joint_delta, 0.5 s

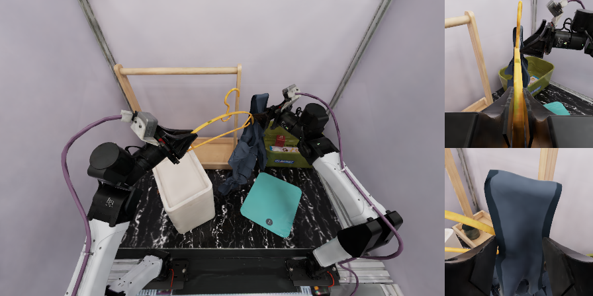R joints 17 90 99 -3 -21 2, 442 -97 479, 77 63 11, 63 -77 1, 56. L joints -15 57 86 -11 32 -9, 242 144 548, 65 -72 26, -74 -67 -2, 11. Camera -115 55 869, 69 0 -73, -1 -100 -1

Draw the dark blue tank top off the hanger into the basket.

R447531517525429508482 L623545678366615450489
